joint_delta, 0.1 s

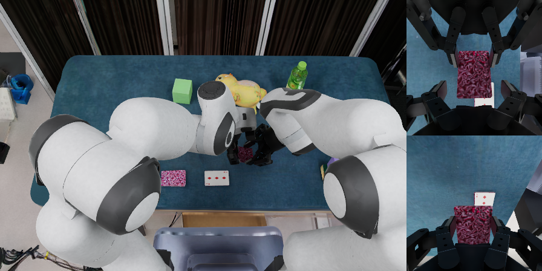R joints -1 -6 15 -156 62 139 3, 361 -75 139, -3 57 -82, -100 -6 0, 52. L joints -43 -6 7 -152 -24 153 27, 359 -29 164, 2 -26 -97, -100 -6 0, 80. Camera -165 51 1151, 50 2 -87, 5 -100 0

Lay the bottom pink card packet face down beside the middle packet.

R500500500500500500500488 L495515500501481513516500
